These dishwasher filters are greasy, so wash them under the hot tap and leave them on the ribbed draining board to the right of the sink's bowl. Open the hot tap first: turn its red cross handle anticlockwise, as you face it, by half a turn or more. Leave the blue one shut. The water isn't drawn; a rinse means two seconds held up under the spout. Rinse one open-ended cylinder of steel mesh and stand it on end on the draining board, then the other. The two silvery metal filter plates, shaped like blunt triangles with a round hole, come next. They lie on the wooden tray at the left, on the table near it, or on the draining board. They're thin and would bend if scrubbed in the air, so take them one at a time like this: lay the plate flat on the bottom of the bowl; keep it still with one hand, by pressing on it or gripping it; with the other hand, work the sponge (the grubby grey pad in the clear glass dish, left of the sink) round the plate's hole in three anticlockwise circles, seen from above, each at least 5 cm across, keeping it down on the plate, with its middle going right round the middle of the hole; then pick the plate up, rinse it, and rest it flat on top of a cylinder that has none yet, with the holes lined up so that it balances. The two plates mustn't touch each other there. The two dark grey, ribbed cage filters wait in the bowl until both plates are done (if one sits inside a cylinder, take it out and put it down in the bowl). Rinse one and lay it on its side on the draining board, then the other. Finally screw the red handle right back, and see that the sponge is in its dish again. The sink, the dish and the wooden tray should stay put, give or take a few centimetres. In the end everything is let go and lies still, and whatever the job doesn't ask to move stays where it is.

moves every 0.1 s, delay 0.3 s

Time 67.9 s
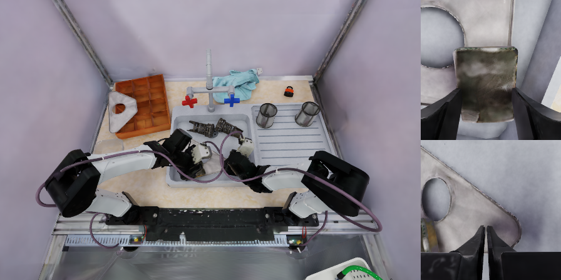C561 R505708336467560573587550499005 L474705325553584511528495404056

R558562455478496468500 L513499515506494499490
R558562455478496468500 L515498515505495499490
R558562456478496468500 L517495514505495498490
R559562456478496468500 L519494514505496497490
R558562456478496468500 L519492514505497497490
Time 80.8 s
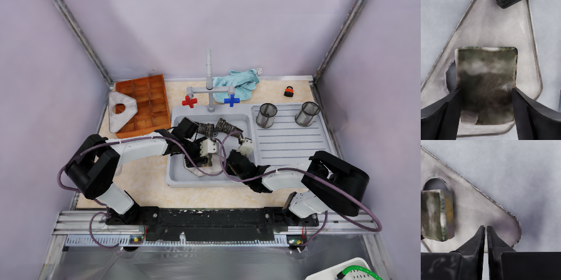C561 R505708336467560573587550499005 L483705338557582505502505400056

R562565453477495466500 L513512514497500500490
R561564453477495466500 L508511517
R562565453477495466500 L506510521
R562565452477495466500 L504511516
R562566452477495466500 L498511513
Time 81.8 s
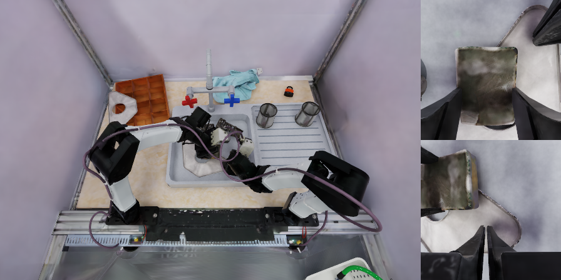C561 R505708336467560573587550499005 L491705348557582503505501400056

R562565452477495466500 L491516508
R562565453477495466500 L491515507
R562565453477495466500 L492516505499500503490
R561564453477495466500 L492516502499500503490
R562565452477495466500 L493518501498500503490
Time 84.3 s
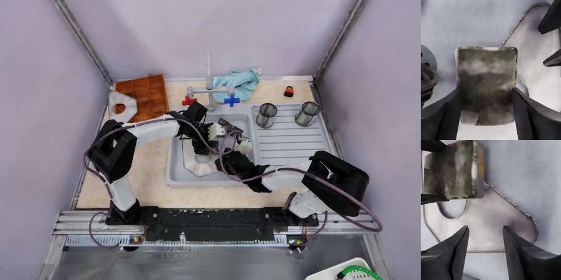C561 R501705336460557572584555503046 L488697350559581503508498400056

R503472502503479479500 L419501471489461500490
R481465517511465480500 L410506486491461502490
R466465526517454480500 L407507494493463502490
R462483528519448477500 L409507499495466503490
R461498527519445474500 L410509499495468504490
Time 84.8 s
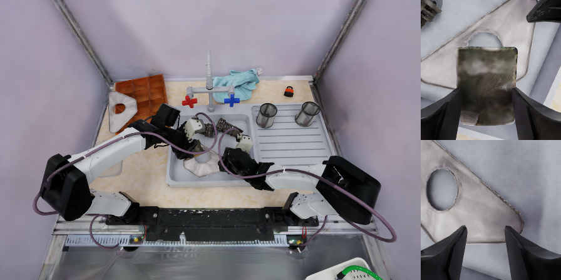C561 R503700336461562568590542514047 L464684340559577524547492412056

R463503527518448476500 L412509498495469504490
R465500529517452480500 L412508498495470504490
R472495527514465487500 L412507496495470504490
R478493523510475492500 L413505496495470503490
R487493513506485495500 L414501497496470504490
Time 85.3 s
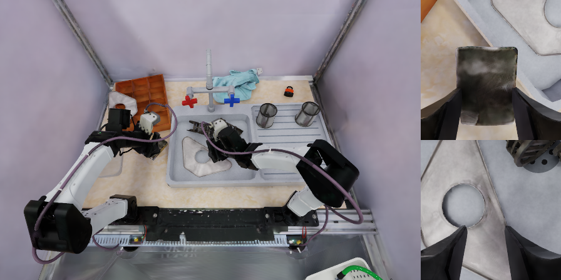C561 R491700348444565551574511566047 L427683345537578549584494446056

R492493508504491498500 L412496501498470504490
R495493505503495499500 L415499504499472505490
R496492504502496500500 L417504504500473506490
R496492504 L440518507501482506490
R496492504 L459527510502489505490
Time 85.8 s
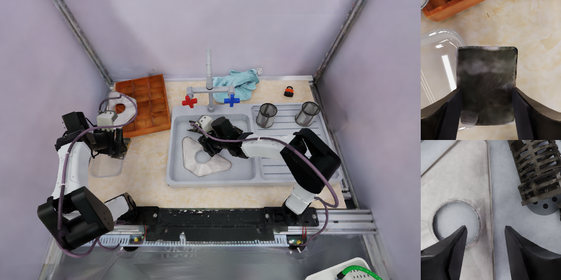C561 R487700353440566545560501580047 L391682344509581558599496490056

R496493504 L479536510503496504490
R497494504 L490545506
R499498502 L495545503500499501490
L495539504
L494531504500499501490
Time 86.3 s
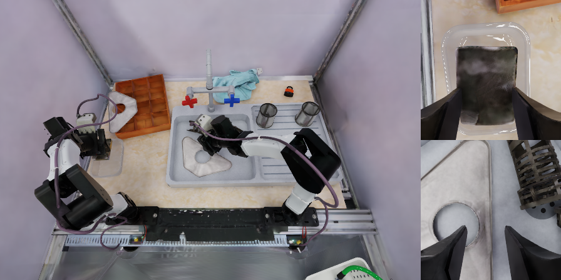C561 R486698354439566544558500582047 L377692345497581558600500505056

L496527503
L498522501499499500490
L500520499
L500515499
L500512499
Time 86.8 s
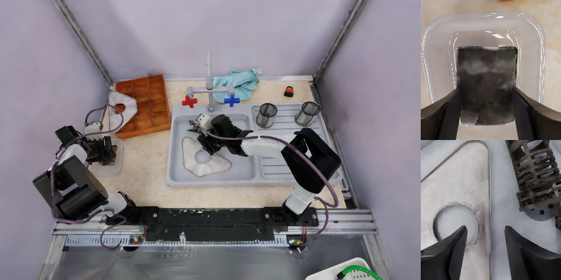C561 R486698354438566544558500582047 L377703345497582557600499505056

L499510499
L499510499
L500510499
L501510498
L501509498
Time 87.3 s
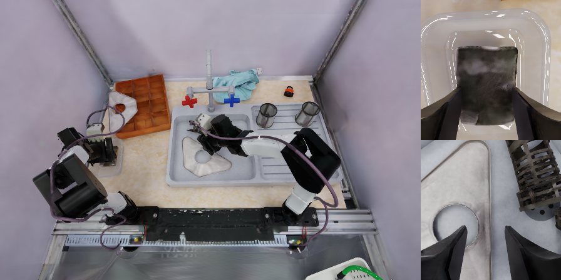C561 R486698354438566544558500582047 L377704345497582558600500505056

L500505499
hold
hold
hold
hold
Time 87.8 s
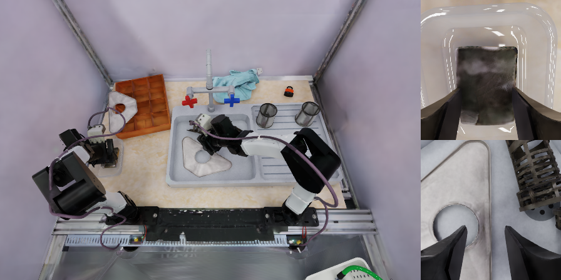C561 R486698354438566544558500582047 L377707344497583556600500506056

hold
R497506501501499501500 L501500500500500499524
R494513503502498503500 L501500500500500499524
R495521502502498502500 L505490494497500497520
R497527500 L510481489494499495500
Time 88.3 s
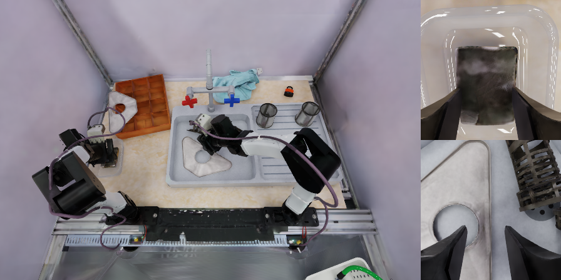C561 R486698354439566544558500582047 L376707345497582556600500507059

R501525497 L507458496494498495500
R502521497501499500500 L501436507497497498500
R502513498 L493437524499495501500
R501509498501499501500 L492451533499494501500
R502506498 L493479547494493498500
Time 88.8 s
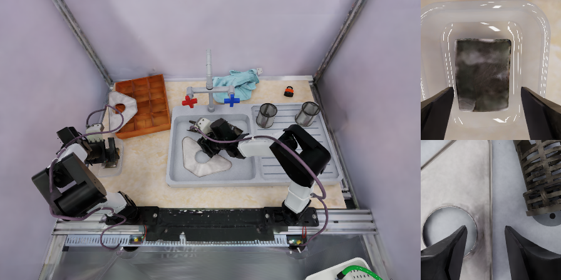C561 R485708355438566543557500582047 L376698345498584554600497509079

R503506497 L491499559490491496500
R503505497 L489508569488490496500
R503505496 L489507571489490497500
R503505495 L488502569490490498500
R503505495 L487499568491491499500
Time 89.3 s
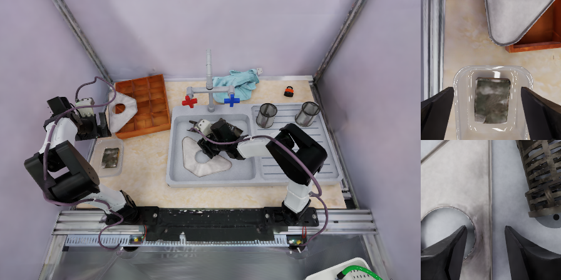C561 R485708355438565543557500582047 L372688368495586551599498514079

R502505496 L490499558492492499500
R500501498 L493500549492494499500
R501501498 L497500532494496499500
R501501498 L497497524496497500500
R501502498 L501497508496499500500
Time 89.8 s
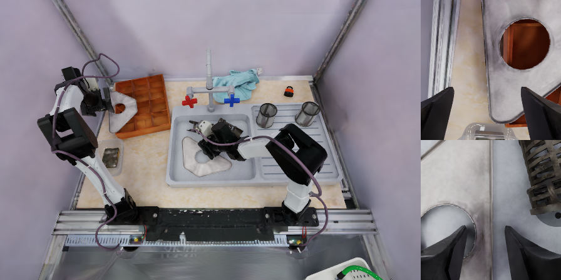C561 R485709355437565543557500582047 L366690399491588546598499522079

R501502498 L502495501497499500500
R501502498 L504497495497500500500
R501501499 L505497495
R501502499 L504496496
R501501499 L504496496
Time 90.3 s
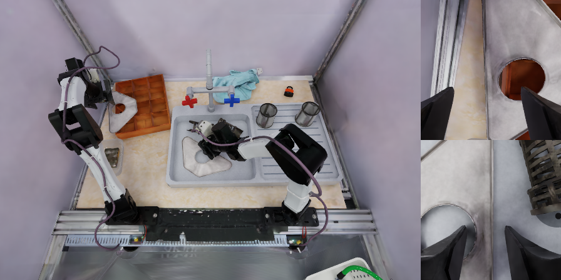C561 R485709355437565543557500582047 L364690406490589544597499524079

R501501499 L504496497
R501502499 L503496499
R501502498 L501495501
R501501499 L499495501
R501501499 L498495502
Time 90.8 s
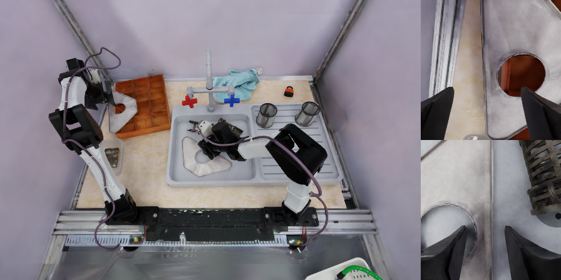C561 R485709355437565543557500582047 L365690404490590542597499524079

R501501499 L499497501
R501501499 L499497501
R501501499 L499498500
L499498500
R501501499 L499498500
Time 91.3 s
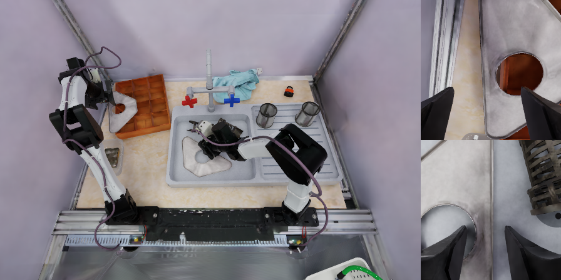C561 R485709355437565543557500582047 L365690405490590542597500524079

R501501499
hold
R501501499
R501501499
R501501499
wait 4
R501501499499500499460
R501501499499500499460
R501501499499500499469
R500501500499500499484
R504491497498501498484
R508482494497502496484
R509456486500506499490
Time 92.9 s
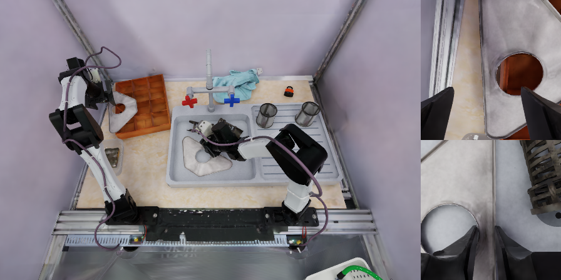C561 R485709354437565543556500583023 L365689405490590542597500524079

R506430483506509503490
R500412479515513511490
R495405475522516518490
R506414489524523520490
R518424507523530520490
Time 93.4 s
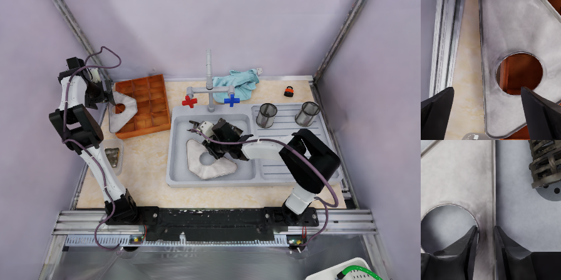C561 R490698347443570543558497581022 L365689405490590542597500524079

R534426540523541522490
R545424560524548523490
R548421572525552524490
R548418579526554524490
R537416575526549524490
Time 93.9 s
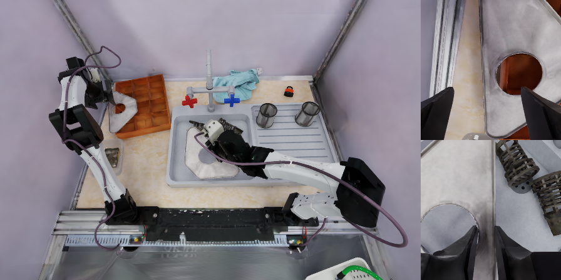C561 R497676344451551571577487562022 L365689405490590543597500524079

R526414571525544524490
R514425555522532523490
R507437541519523521490
R502450526516515518490
R499457518514510517490
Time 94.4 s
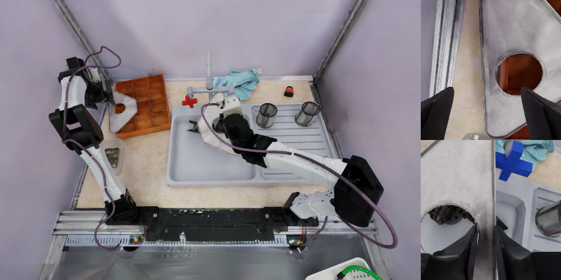C561 R512662367491533594598484515022 L365689405490590543597500524079

R497460514513508517490
R497460513513507517490
R496460513513507516490
R496460513513506516490
R496462512513505515490
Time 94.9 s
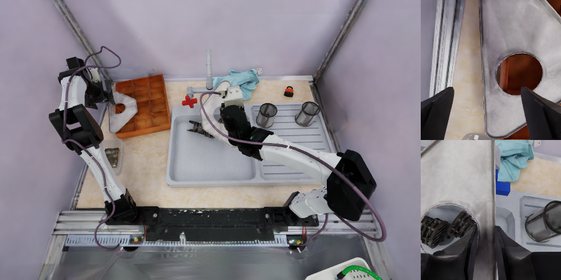C561 R514659370498530595599485507022 L365689405490590543597500524079

R496470510511504513490
R497479507508502510490
R496484505506501507490
R496488503504500505490
R497492501503499503490
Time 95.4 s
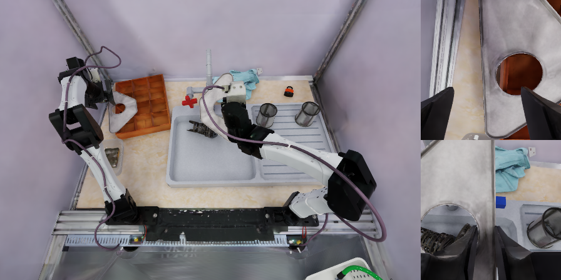C561 R513652372501523597600494501022 L365689405490590543597500524079

R498497500
hold
R499502499
R500504498
R500504498
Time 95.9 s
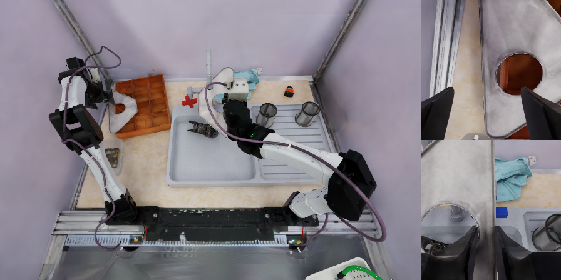C561 R513648374501518598600500499022 L365689405490590543597500524079

R500504498
R500504498
R500504498
R500504498
R501503498
R501503499
R501503499
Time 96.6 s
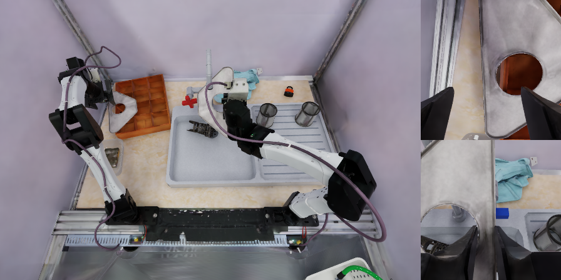C561 R512648374500518598600500500022 L365689405490590543597500524079

R501504499
R501503499
R501503499
hold
hold
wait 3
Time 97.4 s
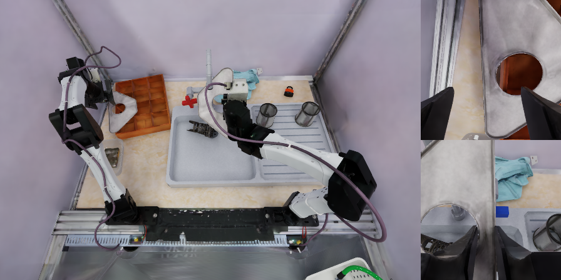C561 R512649373500519598600499501022 L365689405490590543597500524079

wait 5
R511504500496499499490
R522508500492497498490
R546509503488498499490
R564509506485498500490
R575509508484499501490
R577511509483498501490
R573516509482497500490
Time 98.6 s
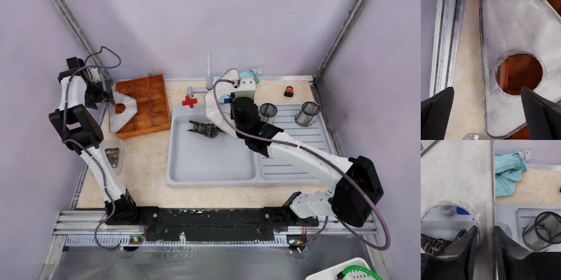C561 R525649375501526597600497500022 L365689405490590543597500524079

R571517511482495500490
R569515514484495500490
R569512518486494500490
R569517520485494500490
R569522520484494500490
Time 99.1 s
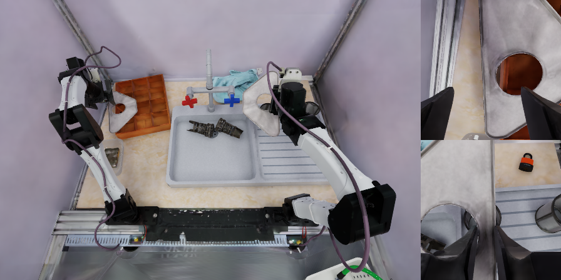C561 R563654377510545589599498490022 L365689405490590543597500524079

R571521520485494501490
R572518521487495502490
R563516520491495502490
R553517519493496502490
R531518515496496502490
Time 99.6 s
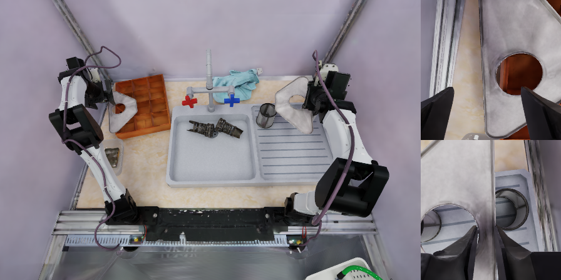C561 R597663382514562577599496486022 L365689405490590543597500524079

R518516513498496502490
R506512510500496502490
R502507509501497502490
R502504509502497501490
R502503508502498501490
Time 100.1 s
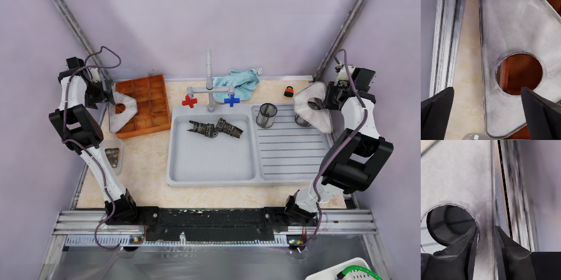C561 R612671385513568572599496485022 L365689405490590543597500524079

R502503508
R502503508
R502503508
R502503508
R502503507
R501501506
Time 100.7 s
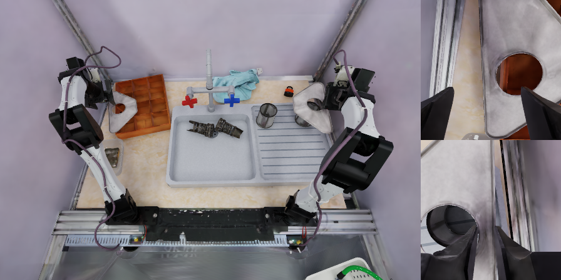C561 R612671385513568572599496486022 L365689405490590543597500524079

R500498504
R500496503
R501496502
R501496501
R501497501
